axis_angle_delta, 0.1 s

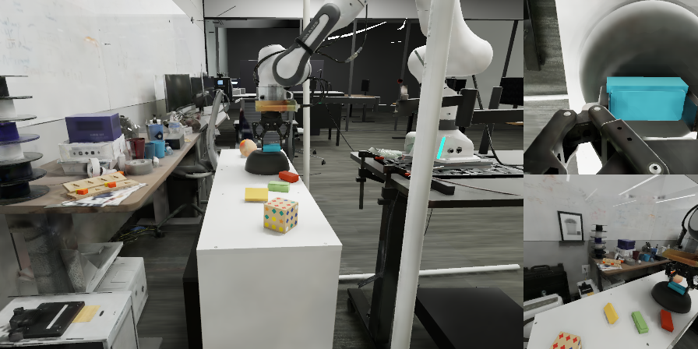R 581 -26 82, -3 1 -100, 100 1 -3, 64. Camera 641 1076 321, -2 -95 -30, -100 2 1

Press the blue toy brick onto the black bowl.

position: 1.5 -0.3 -0.2; rotation: -0.60 -0.80 -0.06 1.7; gripper: 2.4
